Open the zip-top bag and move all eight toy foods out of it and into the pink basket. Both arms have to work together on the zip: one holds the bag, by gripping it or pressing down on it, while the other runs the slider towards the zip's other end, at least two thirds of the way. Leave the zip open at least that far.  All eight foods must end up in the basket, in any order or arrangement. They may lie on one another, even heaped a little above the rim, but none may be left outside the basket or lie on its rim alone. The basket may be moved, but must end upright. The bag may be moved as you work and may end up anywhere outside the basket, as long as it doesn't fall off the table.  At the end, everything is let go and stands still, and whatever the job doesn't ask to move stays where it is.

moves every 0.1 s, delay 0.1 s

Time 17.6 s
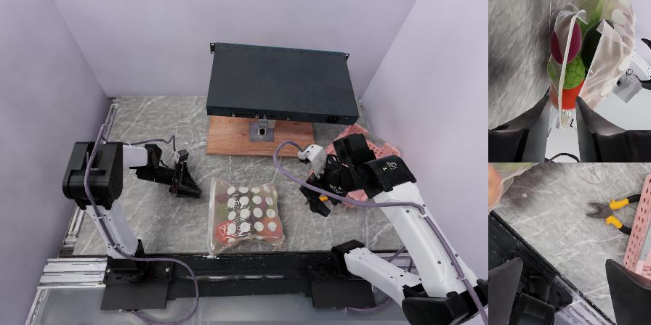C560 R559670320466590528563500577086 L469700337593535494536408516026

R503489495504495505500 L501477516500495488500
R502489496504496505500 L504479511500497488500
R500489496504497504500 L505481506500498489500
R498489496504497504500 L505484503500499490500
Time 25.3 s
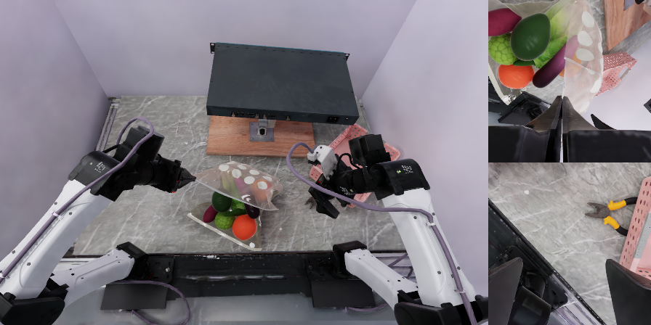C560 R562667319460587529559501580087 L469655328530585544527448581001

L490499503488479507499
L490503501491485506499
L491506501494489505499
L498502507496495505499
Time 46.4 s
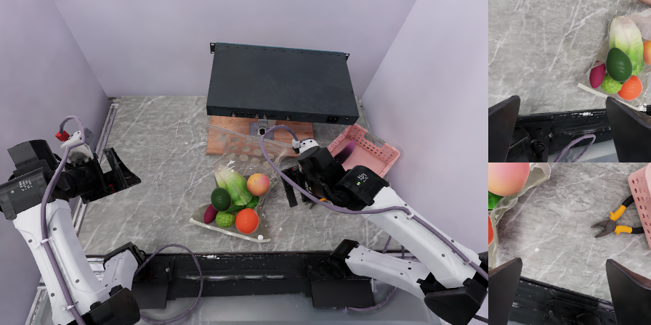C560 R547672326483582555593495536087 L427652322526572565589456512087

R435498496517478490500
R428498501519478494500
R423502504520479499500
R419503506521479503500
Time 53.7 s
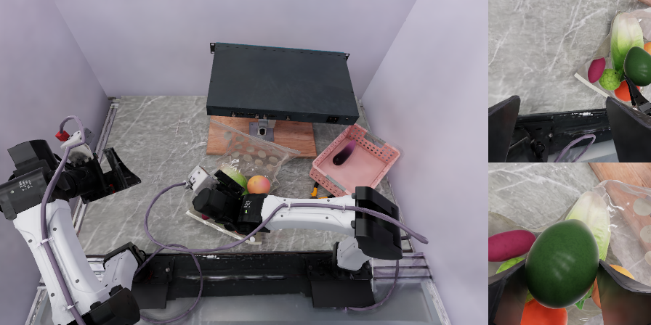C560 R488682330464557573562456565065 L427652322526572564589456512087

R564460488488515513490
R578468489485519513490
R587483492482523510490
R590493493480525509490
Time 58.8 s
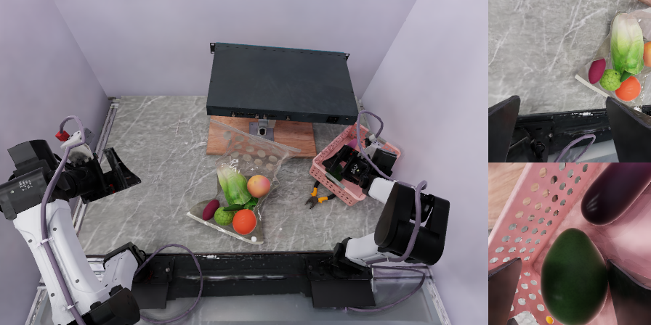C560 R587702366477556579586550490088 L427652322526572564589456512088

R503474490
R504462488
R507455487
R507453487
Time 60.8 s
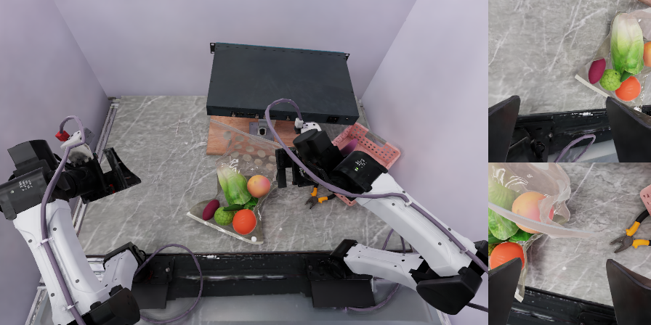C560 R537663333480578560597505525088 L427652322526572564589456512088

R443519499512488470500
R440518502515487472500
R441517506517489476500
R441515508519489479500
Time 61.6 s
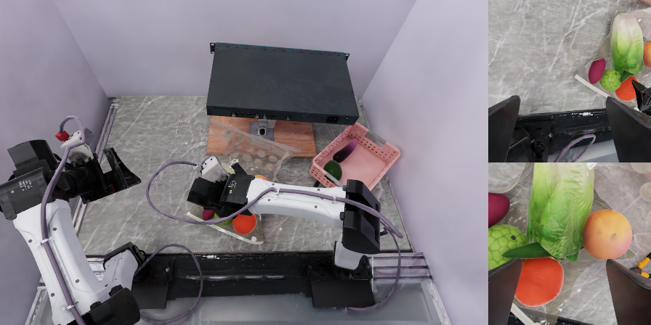C560 R499684328496576565575459552088 L427652322526572564589456512088

R491496517512500495500
R495489514510500497500
R497486512509501498500
R499486511509501499500
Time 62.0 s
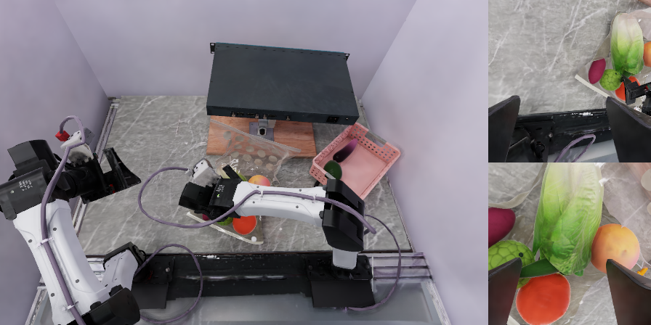C560 R495687330498573569573454551088 L427652322526572564589456512088

R500486510508501498500
R501487510508501498500
R501489508507501498500
R502492506505501498500
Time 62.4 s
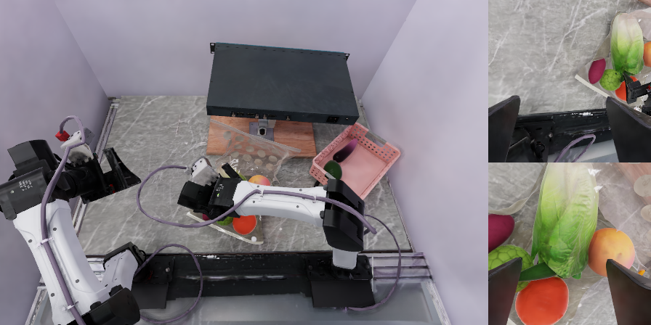C560 R494685331498570571573453549088 L427652322526572564589456512088

R503497503503501498500
R502499501
R502501499
R502502498
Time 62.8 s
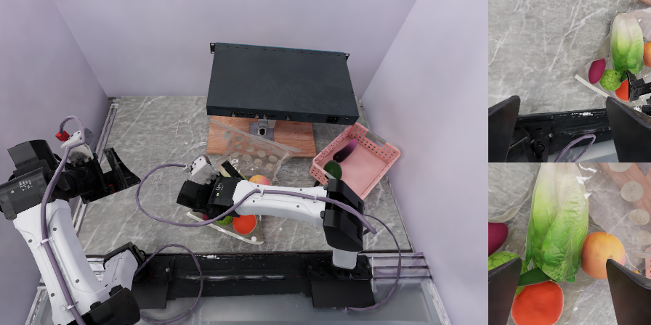C560 R495683333499567574573450547088 L427652322526572564589456512088

R501501498
hold
hold
hold
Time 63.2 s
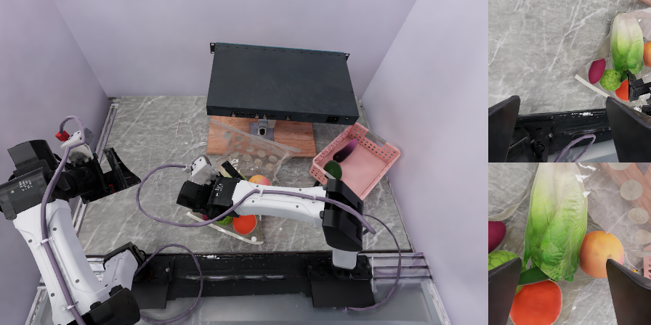C560 R495683333500567574572449547088 L427652322526572564589456512088

hold
R500511503
R500521508
R500532513
R501541518
R500541524
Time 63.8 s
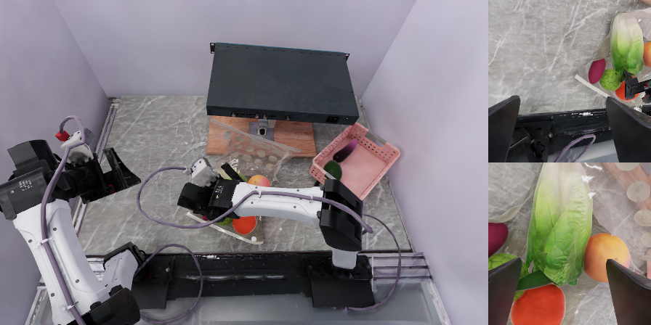C560 R495687334499567574572449547088 L427652322526572564589456512088

R499536528
R497529526
R496524522499499503500
R496518514499498503500
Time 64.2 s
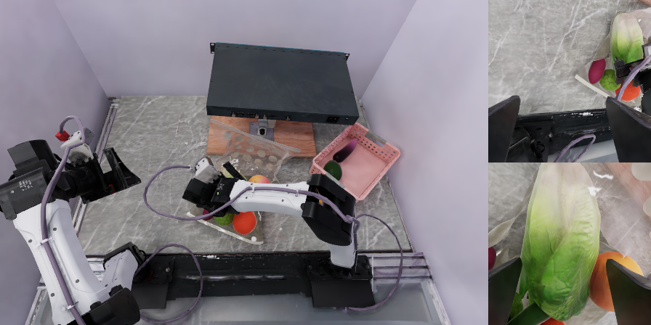C560 R496697341501566575572447546088 L427652322526572564589456512088

R497513508498498502500
R498510503498499502460
R499509502497499502460
R501509502497500501460
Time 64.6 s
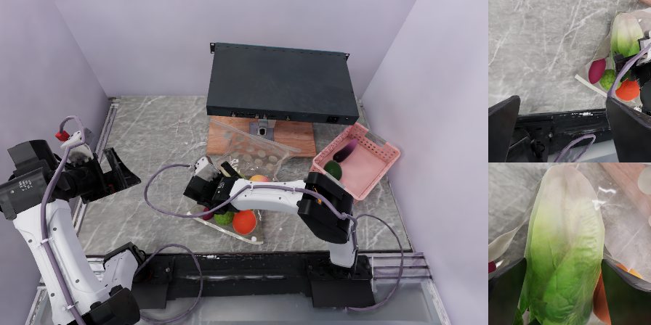C560 R495698343500566575571447546077 L427652322526572564589456512088

R504513499496500500460
R505513498495500500460
R505517497494500499464
R505521496493500499478
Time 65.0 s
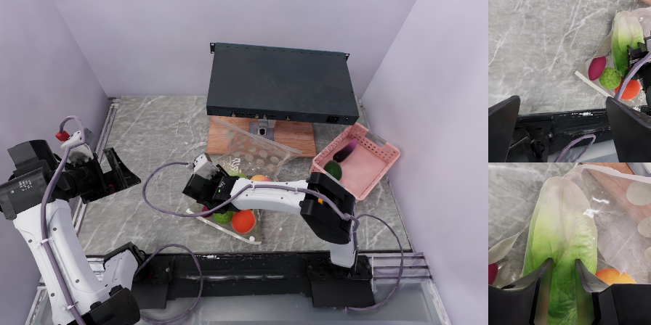C560 R494695345499562578572446544023 L427652322526572564589456512088

R505521496493500500479
R505520496493500499480
R505519496493500499480
R509517487493500499490
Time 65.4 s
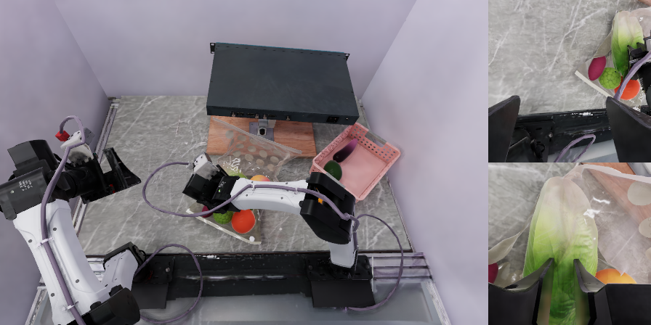C560 R494695345498562578572446544020 L427652322526572564589456512088

R513516479492500498490
R515512473490500497490
R515508469488500496490
R517505466487500494490
R518501463485499492490
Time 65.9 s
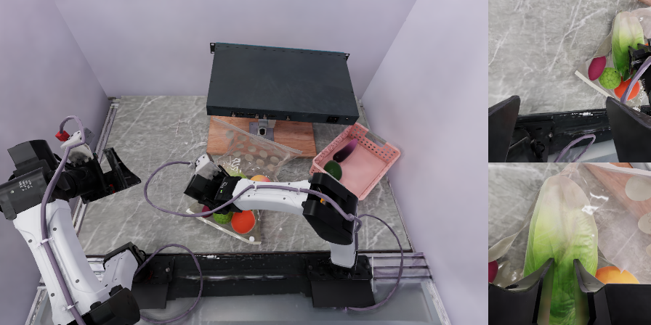C560 R495695344498562578574448543019 L427652322526572564589456512088

R517496461484499491490
R516491462484499492490
R514484465485499493490
R512476469488499494490
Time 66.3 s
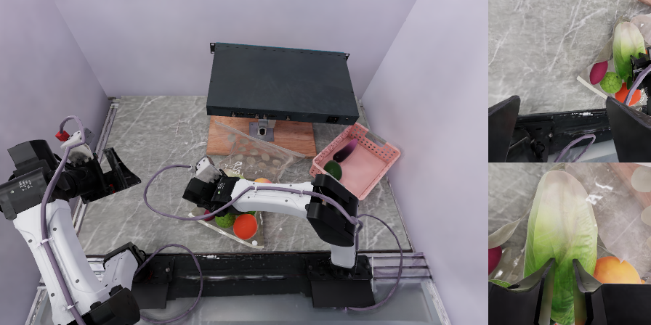C560 R497694338502570572571448548017 L427652322526572564589456512088

R509468473490499496490
R507461476493500497490
R507451482497500499500
R505442486
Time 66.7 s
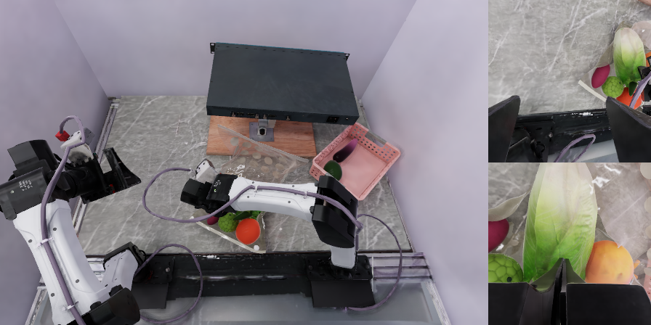C560 R500690330507578562567450555000 L427652322526572564589456512088

R500500500500500500500
R500500500
R500505501
R496492502
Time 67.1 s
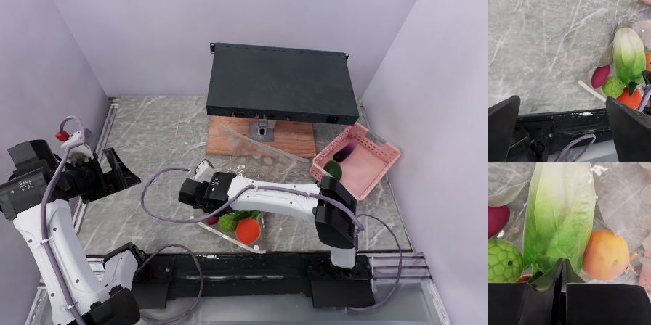C560 R500689328509580560566450556000 L427652322526572564589456512088

R494487503503500503500
R495486503503500503500
R496490503503500502500
R499496502501500501500
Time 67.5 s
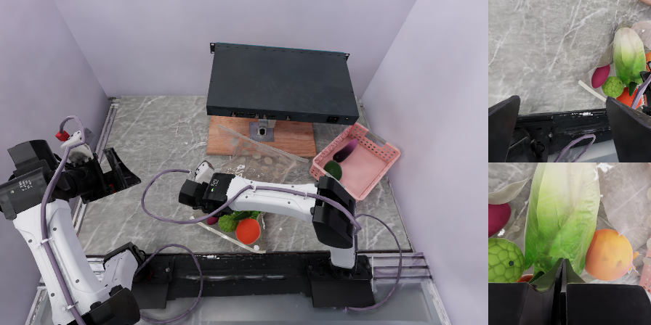C560 R501690328509580559566451557000 L427652322526572564589456512088

R501500501501500500500
hold
hold
R501499501
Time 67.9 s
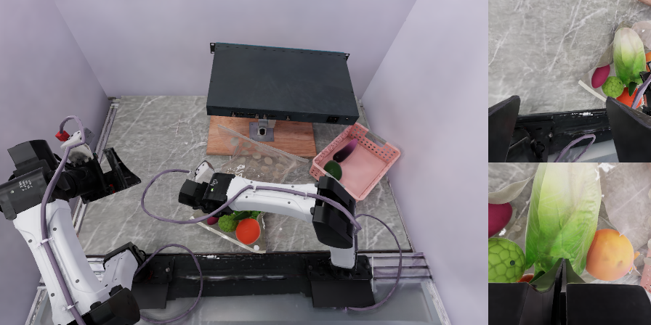C560 R500690327509581559566451557000 L427652322526572564589456512088

R501498502
R501498502
R500498502
R500497502
R500497502
R501497502
R501497502
R501498501
R501498501
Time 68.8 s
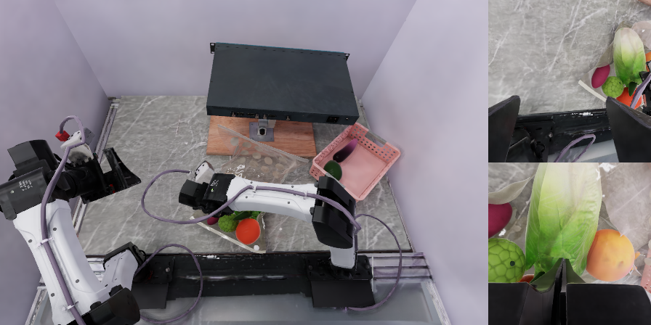C560 R500690327509580559566451557000 L427652322526572564589456513088

R500498501
R500498501
R500498500
R500498500500500500540
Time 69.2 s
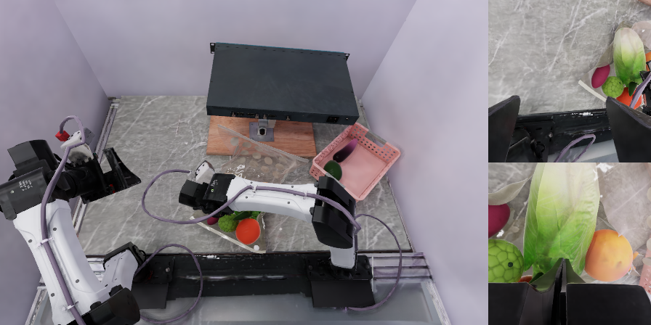C560 R501690328510580559566450557000 L427652322526572564589456513088

R500498500500500500540
R499498500500500500540
R499499500500500500540
R499499500500500500540
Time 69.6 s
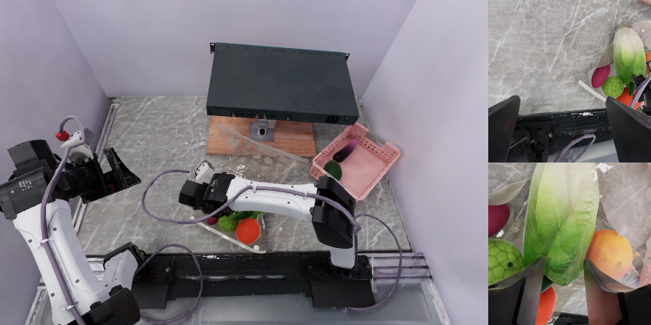C560 R501690328510580560566450556048 L427652322526572564589456513088

R499499500500500500533
R499499500500500500511
R499499500500500500506
R499499499
